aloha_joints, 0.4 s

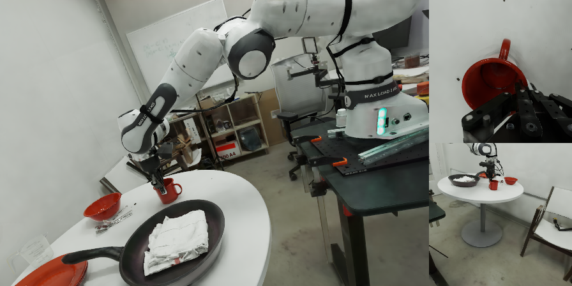R joints 16 74 -33 -58 35 124 -29, 766 -34 68, 0 -4 -100, -25 97 -4, 4. Camera 351 672 445, 19 -93 -31, -95 -10 -30
[0.287, 1.294, -0.572, -1.006, 0.607, 2.161, -0.501, 0.05]

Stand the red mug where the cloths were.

[0.282, 1.305, -0.567, -0.987, 0.619, 2.167, -0.504, 0.00]
